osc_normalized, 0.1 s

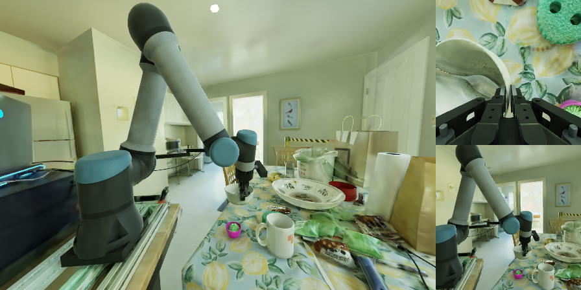R 418 209 101, -1 31 -95, 0 -95 -31, 6. Camera 283 -378 388, 5 99 -9, 100 -6 -3

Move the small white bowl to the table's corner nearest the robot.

[-0.028, -0.170, 0.018, -0.007, 0.000, -0.031, 1.00]
